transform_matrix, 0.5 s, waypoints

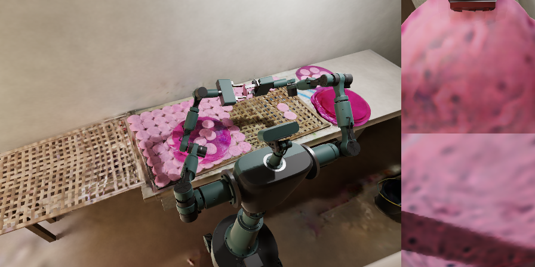R 511 -147 314, 14 99 -7, 36 -12 -92, 68. L 516 -130 309, -6 -98 -17, 91 -12 39, 65. Camera -396 481 1182, 61 -23 -76, -36 -93 0
right matrix: 0.921 0.363 0.141 0.511 -0.104 -0.119 0.987 -0.147 0.376 -0.924 -0.072 0.314; gripper: 0.068
left matrix: 0.403 0.914 -0.055 0.516 0.135 -0.119 -0.984 -0.130 -0.905 0.389 -0.171 0.309; gripper: 0.065

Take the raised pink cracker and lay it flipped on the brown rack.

right gripper: 0.063
left matrix: 0.403 0.913 -0.056 0.516 0.135 -0.120 -0.984 -0.130 -0.905 0.389 -0.171 0.309; gripper: 0.083
